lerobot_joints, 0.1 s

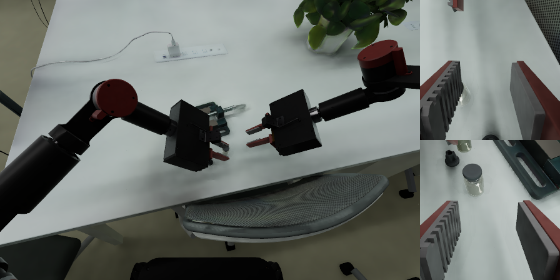R joints -9 96 -69 -29 34 -52 72, 533 -113 70, 3 74 -67, 100 -4 0, 34. L joints -124 -105 122 -62 -47 70 61, 489 -33 72, 1 -75 -66, -100 2 -4, 29. Camera 249 14 533, 51 -2 -86, 0 -100 2
{"right_j1.pos": -9.4, "right_j2.pos": 96.1, "right_j3.pos": -69.2, "right_j4.pos": -29.1, "right_j5.pos": 34.2, "right_j6.pos": -52.3, "right_j7.pos": 72.1, "right_grip.pos": 48, "left_j1.pos": -124.1, "left_j2.pos": -105.2, "left_j3.pos": 121.8, "left_j4.pos": -61.9, "left_j5.pos": -46.7, "left_j6.pos": 70.3, "left_j7.pos": 60.9, "left_grip.pos": 42}

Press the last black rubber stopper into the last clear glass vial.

{"right_j1.pos": -9.6, "right_j2.pos": 96.0, "right_j3.pos": -69.2, "right_j4.pos": -28.3, "right_j5.pos": 34.1, "right_j6.pos": -52.8, "right_j7.pos": 72.4, "right_grip.pos": 48, "left_j1.pos": -125.0, "left_j2.pos": -105.2, "left_j3.pos": 121.8, "left_j4.pos": -61.0, "left_j5.pos": -47.0, "left_j6.pos": 70.6, "left_j7.pos": 61.1, "left_grip.pos": 43}
